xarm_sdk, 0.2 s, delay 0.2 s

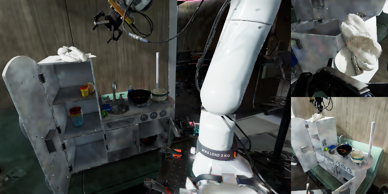R 594 -132 492, 63 38 -68, 55 39 73, 90. Camera 17 516 418, 42 -85 -31, -90 -43 -4
arm.set_servo_cartesian([593.9, -132.2, 492.2, 132.7, 2.2, 122.9])
arm.set_gripper_position(846)

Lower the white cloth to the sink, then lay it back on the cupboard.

arm.set_servo_cartesian([641.6, -154.4, 505.4, 130.2, -0.2, 116.4])
